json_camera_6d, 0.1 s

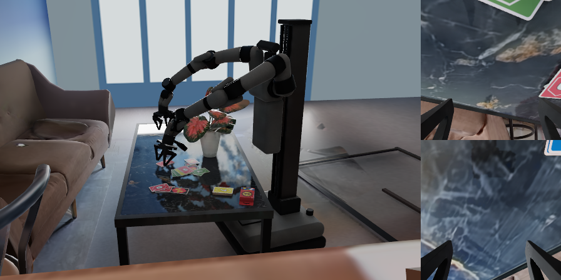R -278 -79 2279, -6 91 41, -61 29 -74, 66. L -235 101 1875, -31 94 13, 54 29 -79, 75. Camera 820, 0 -94 -34
{"right": {"position": [-0.278, -0.079, 2.279], "rotation": [0.791, 0.293, -0.537, -0.609, 0.293, -0.738], "gripper": 0.066}, "left": {"position": [-0.235, 0.101, 1.875], "rotation": [0.779, 0.174, 0.603, 0.543, 0.294, -0.787], "gripper": 0.075}}

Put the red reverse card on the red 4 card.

{"right": {"position": [-0.278, -0.079, 2.279], "rotation": [0.791, 0.293, -0.537, -0.609, 0.293, -0.737], "gripper": 0.068}, "left": {"position": [-0.234, 0.110, 1.839], "rotation": [0.791, 0.192, 0.581, 0.519, 0.293, -0.803], "gripper": 0.076}}
